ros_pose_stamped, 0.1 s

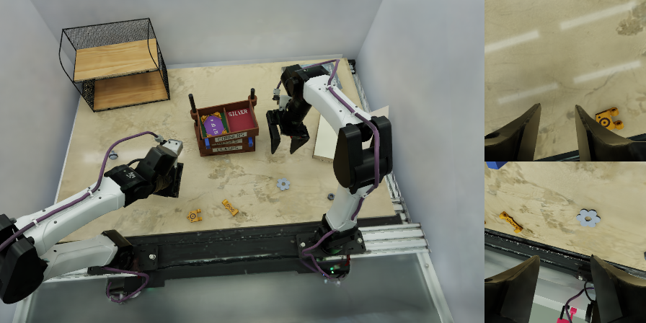R 270 -184 142, -8 27 -96, 7 -96 -28, 60. L 199 164 83, 52 -14 -84, -28 -96 -2, 40. Camera -166 -35 902, 47 -3 -88, -8 -100 -1
right_pose: {position: {x: 0.2698, y: -0.1843, z: 0.1418}, orientation: {x: -0.989, y: -0.038, z: 0.035, w: 0.140}}
right_gripper: {position: 0.0597}
left_pose: {position: {x: 0.1987, y: 0.1636, z: 0.0828}, orientation: {x: 0.950, y: -0.138, z: 0.277, w: 0.031}}
left_gripper: {position: 0.0397}

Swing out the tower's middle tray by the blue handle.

right_pose: {position: {x: 0.2889, y: -0.1796, z: 0.1694}, orientation: {x: -0.976, y: -0.110, z: -0.032, w: 0.185}}
right_gripper: {position: 0.0601}
left_pose: {position: {x: 0.2255, y: 0.1179, z: 0.0965}, orientation: {x: 0.939, y: -0.092, z: 0.330, w: 0.028}}
left_gripper: {position: 0.0399}
